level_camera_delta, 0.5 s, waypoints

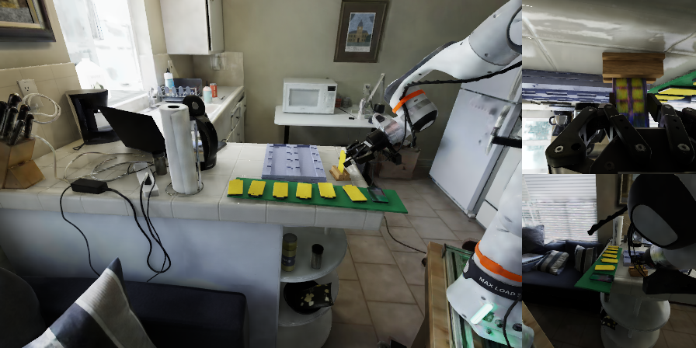R 320 397 897, -82 57 -7, 8 0 -100, 48. Camera 460, 0 45 89, 100 -1 0

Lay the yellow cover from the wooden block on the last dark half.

R501499500500500500515
